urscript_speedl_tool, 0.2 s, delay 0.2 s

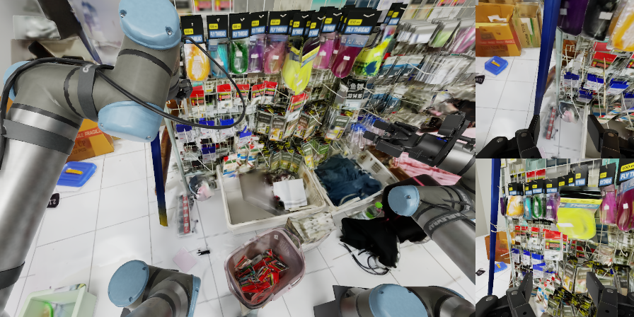R 416 377 462, -68 13 72, 73 0 68, 72. L -198 316 484, -27 77 58, 91 1 41, 64. Camera 1274, 2 75 66, 100 -2 0

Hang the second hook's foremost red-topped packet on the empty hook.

speedl(in_tool([0.000, 0.000, 0.000, 0.00, 0.00, 0.00]), a=5) # right
rq_move(44) # right
speedl(in_tool([-0.140, -0.170, 0.003, 0.09, -0.14, -0.32]), a=5) # left
rq_move(67) # left
